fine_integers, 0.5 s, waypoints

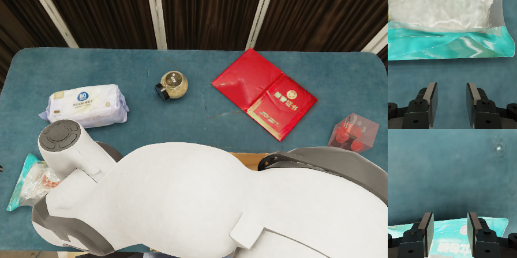R 247 275 94, -16 15 -97, -98 11 18, 30. L 279 560 93, -19 -12 -98, -98 11 18, 26. Camera 160 -12 849, 35 1 -94, 5 -100 0
24737,27506,9403,20578,-23201,-3529,3011,27934,55995,9343,19645,-21611,-562,2579

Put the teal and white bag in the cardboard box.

24795,27702,8347,20685,-23123,-3526,3009,27669,55583,8269,19719,-21567,-534,2597
